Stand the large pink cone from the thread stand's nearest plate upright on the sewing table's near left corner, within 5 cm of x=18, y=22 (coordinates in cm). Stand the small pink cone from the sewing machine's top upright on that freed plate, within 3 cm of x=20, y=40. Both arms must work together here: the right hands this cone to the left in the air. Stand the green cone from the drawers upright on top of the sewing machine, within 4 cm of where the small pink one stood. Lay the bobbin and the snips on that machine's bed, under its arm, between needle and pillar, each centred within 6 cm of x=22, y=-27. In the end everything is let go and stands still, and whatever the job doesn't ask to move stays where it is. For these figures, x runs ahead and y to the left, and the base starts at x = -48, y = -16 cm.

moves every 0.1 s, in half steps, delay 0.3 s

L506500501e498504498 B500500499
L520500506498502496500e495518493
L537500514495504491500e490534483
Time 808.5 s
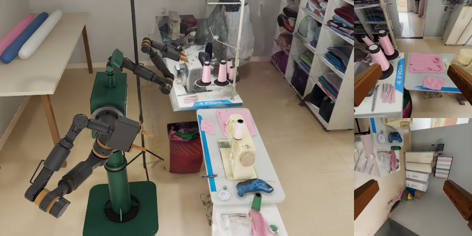C534 R471707510589544508544410503072e375720451 L516715741589545508509500400072e485753737 E500545

L552508527493504491500e484548474
L562518546493500489500e477558468
L566534569495496489500e471566463
L562556588497490492500e466566458
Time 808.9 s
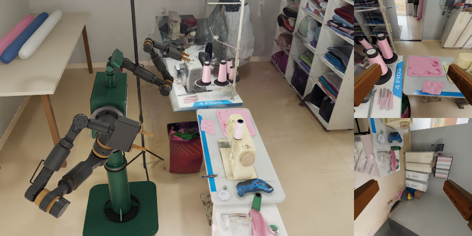C534 R471707510589544508544410503072e375720451 L522715743591541505507497400072e484757734 E500545

L550574601499484494500e462564456
L538592606502482498500e460560456
L524600603506482503500e462550460
L509598589507482507500e465540464
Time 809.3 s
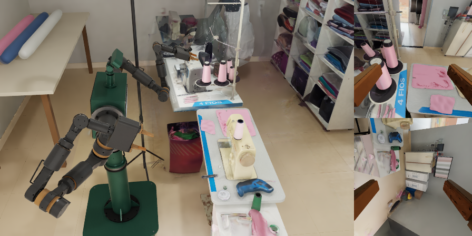C534 R471707510589544508544410503072e375720451 L534720756594533507510493401072e479769727 E500545

L501582568505486507500e472530473
L498552538504492504500e483518484
L498520516e492508495
L500504502
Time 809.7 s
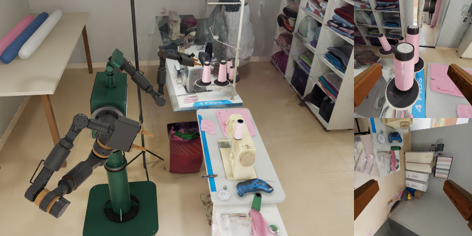C534 R471707510589544508544410503072e375720451 L539739778592533522524498403072e471779719 E500545

hold
hold
hold
hold
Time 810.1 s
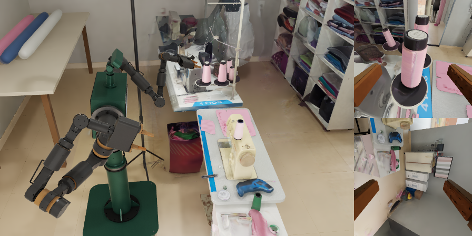C534 R471707510589544508544410503072e375720451 L539746783590535526528499404072e469782716 E500545

Re498496502
R502498504504500504500e494486503
R505494509509502507500e489470509
R509490513513504509500e485456515
R512486517517504514500e482440520
R520482520521506516500e483426527
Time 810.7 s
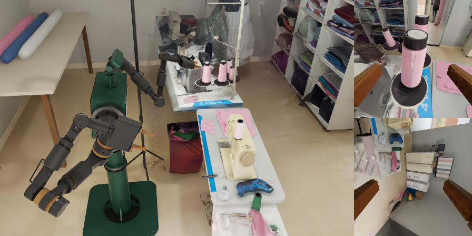C534 R471706511588546509546411501072e374718452 L539746783590535526528499404072e469782716 E500545

R528476523522508518500e489414531
R535474528524510518500e496400538
R547470533526512519500e504392545
R561470538526514519500e519382552
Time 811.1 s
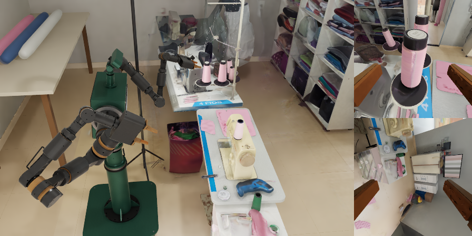C534 R474703515585552512553416489072e371707455 L539746783590535526528500404072e469782716 E500545

R574470541526516519500e534376560
R586472547526516519500e552376565
R599478554526518519500e571378571
R613488561527518517500e591384579
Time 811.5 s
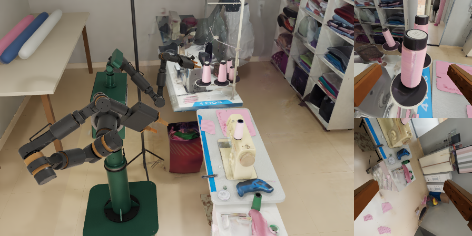C534 R486696523578561518563430465072e374682467 L539746783590535526528500404072e469782716 E500545

R624498568525518516500e606394585
R632510573523520516500e622408588
R637526582521518514500e636424589
R636542587521516512500e642444592
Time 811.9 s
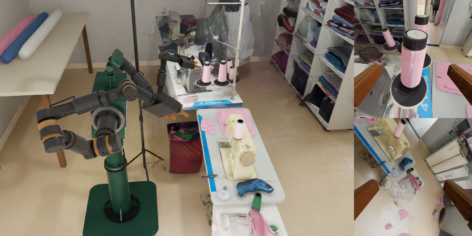C534 R508691536572566522564448444072e390657482 L539746783590535526528500404072e469782716 E500545

R634558593521516512500e644462592
R625572596519514512500e646480592
R615582599517512512500e642498588
R603592600517512512500e634514585
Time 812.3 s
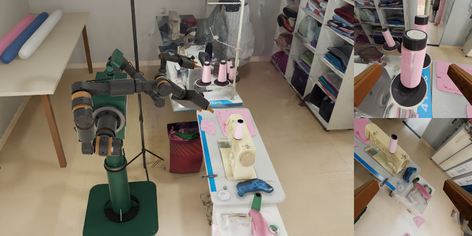C534 R536696554569568524560465428072e417643500 L540746782590535526528500404072e469782716 E500545

R591598599517512510500e625526580
R575598594517510510500e611534575
R560594588515508509500e596540567
R549588577513508509500e583542558
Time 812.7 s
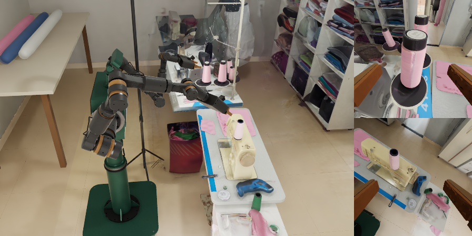C534 R560713575567569528554481418072e446643518 L540746783590535526528500404072e469782716 E500545

R536578568511506507500e568540549
R525564555509506507500e550534539
R516548540508504505500e535526530
R510528523e521516516
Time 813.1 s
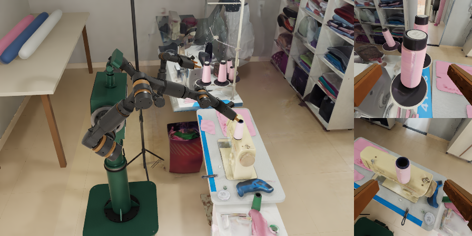C534 R572729591564570531549493413072e464649530 L539746783590535526528500404072e469782716 E500545

R503510508e507506507
hold
hold
hold
